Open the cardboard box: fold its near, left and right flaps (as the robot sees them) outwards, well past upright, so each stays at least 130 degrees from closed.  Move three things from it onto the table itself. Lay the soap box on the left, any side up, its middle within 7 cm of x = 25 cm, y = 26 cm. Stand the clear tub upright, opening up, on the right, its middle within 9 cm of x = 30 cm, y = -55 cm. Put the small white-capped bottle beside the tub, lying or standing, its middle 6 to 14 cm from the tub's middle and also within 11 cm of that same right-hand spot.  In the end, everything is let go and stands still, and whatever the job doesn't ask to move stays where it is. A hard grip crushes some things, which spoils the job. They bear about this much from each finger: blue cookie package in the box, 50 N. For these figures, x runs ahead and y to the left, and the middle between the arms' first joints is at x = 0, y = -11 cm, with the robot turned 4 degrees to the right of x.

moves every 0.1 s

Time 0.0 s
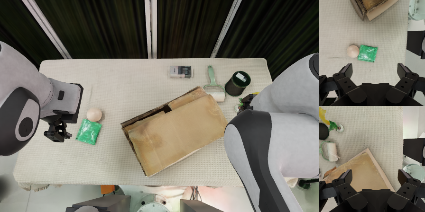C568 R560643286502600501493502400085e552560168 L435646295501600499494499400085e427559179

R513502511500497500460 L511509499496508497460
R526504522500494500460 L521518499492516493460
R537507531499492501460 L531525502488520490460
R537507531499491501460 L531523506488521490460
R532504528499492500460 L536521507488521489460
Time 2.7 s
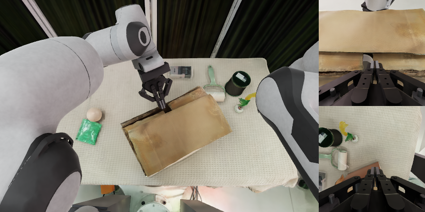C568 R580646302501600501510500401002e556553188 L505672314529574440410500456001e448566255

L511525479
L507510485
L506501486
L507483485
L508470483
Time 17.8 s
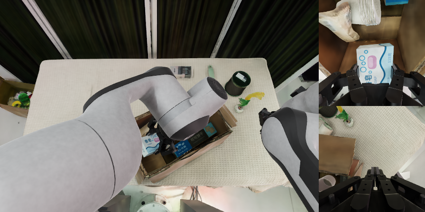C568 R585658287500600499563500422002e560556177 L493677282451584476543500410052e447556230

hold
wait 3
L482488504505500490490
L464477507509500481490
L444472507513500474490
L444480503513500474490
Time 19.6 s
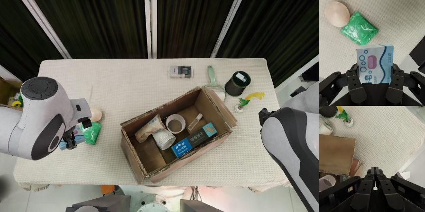C568 R585658287500600499563500422002e560556177 L417680290479597489544499410052e425553197

L444531500501501500490
L448535495503501495490
L459543486508501485490
L468549480512500479490
L488552479509500486490
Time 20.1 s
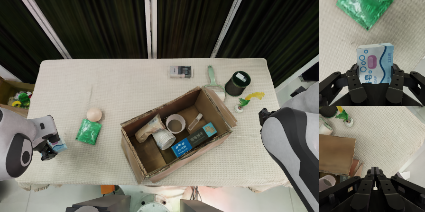C568 R585658287500600499563500422002e560556177 L394701283499600499544500410052e421553213

L501552482503501496490
R481502506501497501525 L510539496
R462504512502495502525 L502527501
R443510517503495503521 L498509501501500500533
R441514518503495502513 L500503501500500500533e504502508
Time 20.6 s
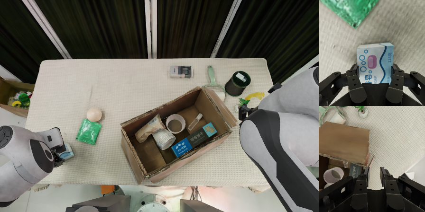C568 R568660292497600502568504427024e561555179 L396715280501600500543500410056e422555235

R441520517502495502505 L500502500499500501533
R440522516502496503500 L499501501500500501525
R443526514502496503500 L496480504500500500516
R445530513502495503500 L494460507500500500506
R450540510503495503500 L489436517e481490399
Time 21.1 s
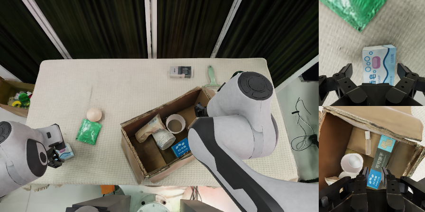C568 R538674299492600506575509434026e559553195 L396709283502600501543500410085e420554227

R455546509503494503500 L480420523e489496397
R472547506502496502500 L477426523e497502425
R485542506 L487449520
R497522505 L501487511
R499506502 L501498504
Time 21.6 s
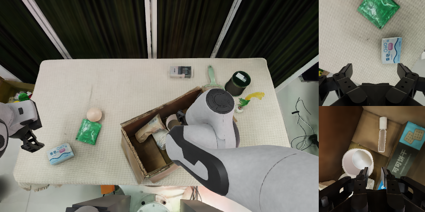C568 R528693302490599508578512438026e552553215 L390683293500600500543500410085e418554199

R499496501 L500503498
L500502500
hold
hold
hold
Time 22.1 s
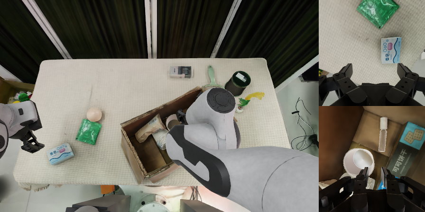C568 R528692302490599508577513438026e553553215 L390683292500600500543500410085e418554199

hold
hold
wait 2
R498513502
R497526503
R496532504
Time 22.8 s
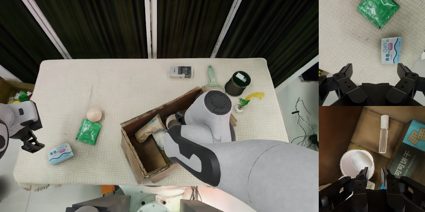C568 R527699302490599507578512438026e550554220 L390683293500600500543500410085e417554199

R496526504
R496517503
R497515502
R498508501501500500474
R499501501501500500474
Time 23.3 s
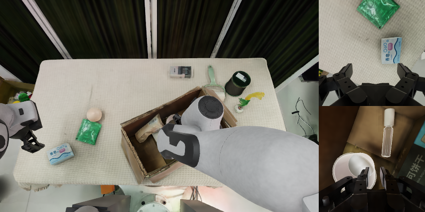C568 R526707304490599508578513438018e545557230 L390683293500600500543500410085e417554199

R501497500500500500478
R501498499500500500487
R501499499500500500495
hold
R505484499
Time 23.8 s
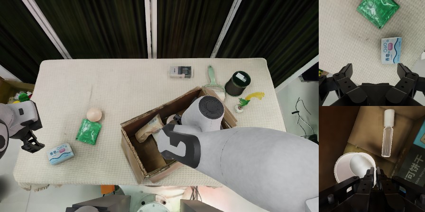C568 R526706304490599508578513438004e546556227 L390683293500600500543500410085e417554199

R509468499
R510449495
R508443492
R507444491
R507447492
